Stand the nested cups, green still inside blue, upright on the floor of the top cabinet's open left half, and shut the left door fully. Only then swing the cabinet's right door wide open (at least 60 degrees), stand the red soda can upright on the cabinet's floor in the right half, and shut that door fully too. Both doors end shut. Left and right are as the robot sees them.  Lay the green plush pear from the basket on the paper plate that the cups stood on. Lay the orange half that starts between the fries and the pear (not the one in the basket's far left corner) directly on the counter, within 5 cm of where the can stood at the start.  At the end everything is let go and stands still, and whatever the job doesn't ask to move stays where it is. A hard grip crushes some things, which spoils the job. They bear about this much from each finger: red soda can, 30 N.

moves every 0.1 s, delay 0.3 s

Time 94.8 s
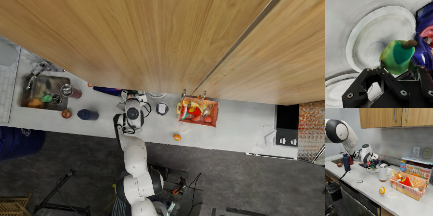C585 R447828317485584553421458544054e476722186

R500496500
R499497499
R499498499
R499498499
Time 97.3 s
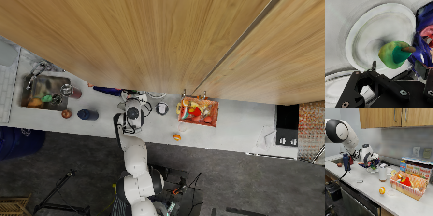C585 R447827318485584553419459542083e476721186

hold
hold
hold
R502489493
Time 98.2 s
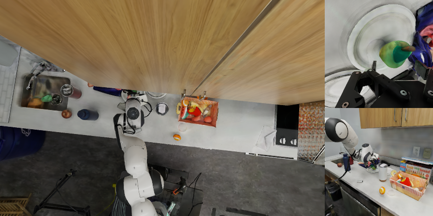C585 R448824316485584553420459543084e476717184

R509457426
R508461421
R505468429
R504473440
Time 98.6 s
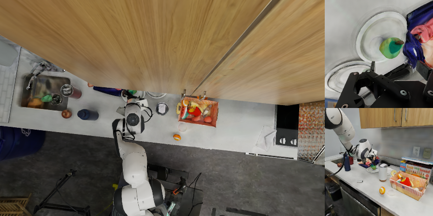C585 R451812305486583553420458544088e478702176

R502481460
R501487477
R499491489502498499500
R498494497502498499500
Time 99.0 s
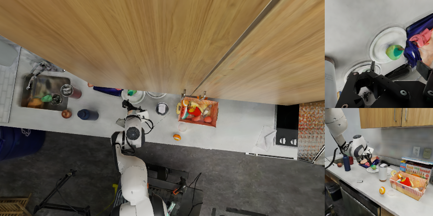C585 R453805288486584552420459545088e480689167

R497495500503498499500
R497495501503498500500
R497495501503498499500
R497496501
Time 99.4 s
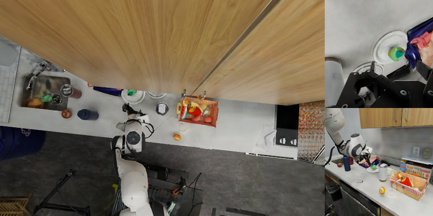C585 R453804285486584552420459545088e480685163

R497497500
R499498500
hold
hold
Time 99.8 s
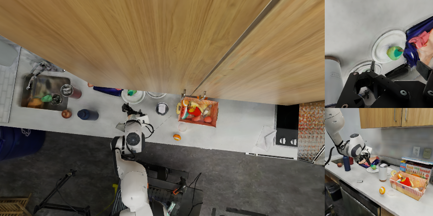C585 R453803285486583554420459543088e480685163

hold
hold
hold
hold
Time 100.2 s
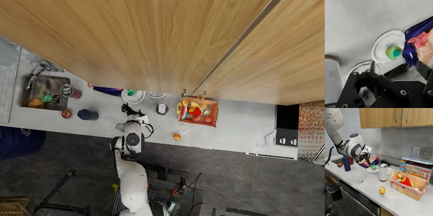C585 R452802285486583554419459542088e480685163

hold
hold
hold
hold
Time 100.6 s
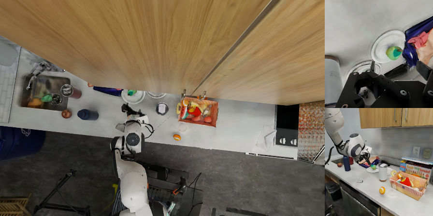C585 R453802285486583554419459542088e480685163

hold
hold
hold
hold
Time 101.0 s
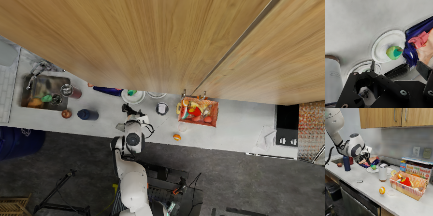C585 R453802285486583554419459542088e480685163

done
